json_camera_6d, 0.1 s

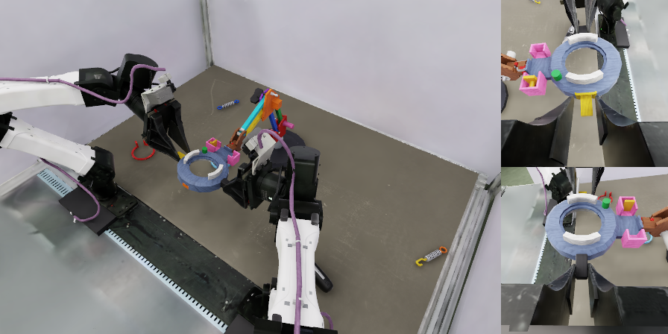R -45 40 734, -81 -27 51, 58 -50 64, 16. L -163 -38 781, 74 65 -18, -60 52 -60, 30. Camera 776, -1 -68 -73
{"right": {"position": [-0.045, 0.040, 0.734], "rotation": [-0.083, -0.820, -0.566, 0.576, -0.503, 0.645], "gripper": 0.016}, "left": {"position": [-0.163, -0.038, 0.781], "rotation": [0.297, -0.556, -0.776, -0.603, 0.521, -0.604], "gripper": 0.030}}

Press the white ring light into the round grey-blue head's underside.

{"right": {"position": [-0.044, 0.044, 0.736], "rotation": [-0.083, -0.828, -0.554, 0.575, -0.494, 0.652], "gripper": 0.000}, "left": {"position": [-0.167, -0.031, 0.788], "rotation": [0.348, -0.558, -0.753, -0.582, 0.501, -0.640], "gripper": 0.030}}
